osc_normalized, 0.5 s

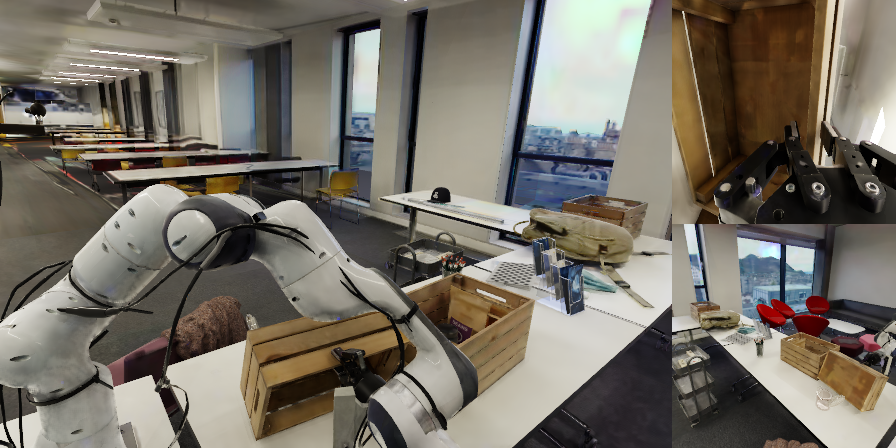R 468 -146 198, 11 99 -2, 0 2 100, 31. Camera 22 -729 705, 57 78 -26, 81 -59 3

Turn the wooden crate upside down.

[-0.025, -0.244, -0.038, -0.001, -0.003, 0.003, 0.29]
